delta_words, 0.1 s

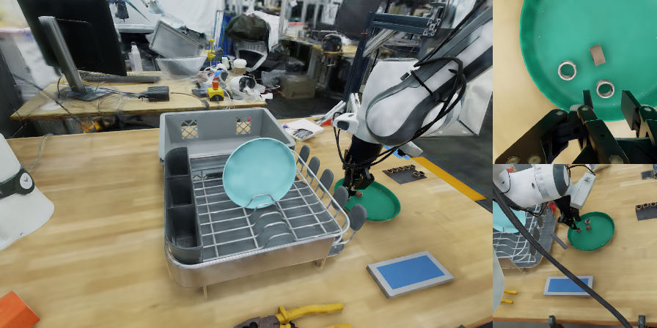R 316 436 515, 1 100 0, 0 0 -100, 35. Camera 480, 3 58 81, 100 -5 0

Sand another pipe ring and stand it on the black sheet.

R down 16 tipaway 0
